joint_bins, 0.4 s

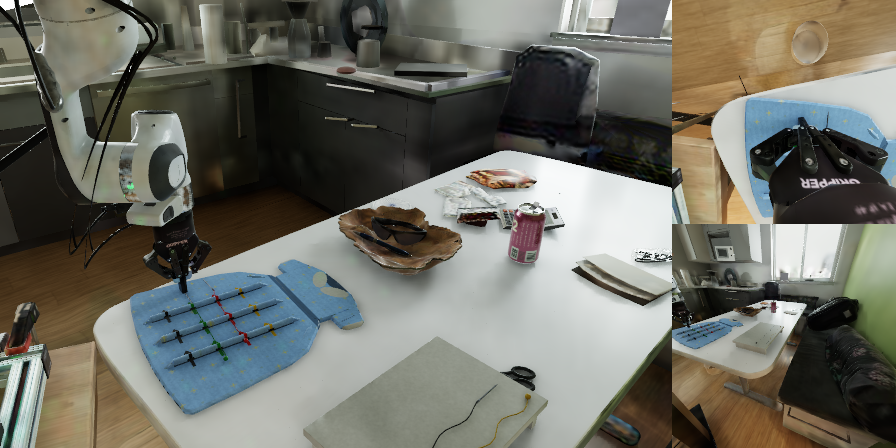R joints 40 28 11 -135 -19 163 146, 301 400 19, 0 0 -100, 98 19 1, 1. Camera 277 -510 572, 32 84 -44, 93 -36 0

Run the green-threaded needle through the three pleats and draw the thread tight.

136 129 124 132 135 126 125 1
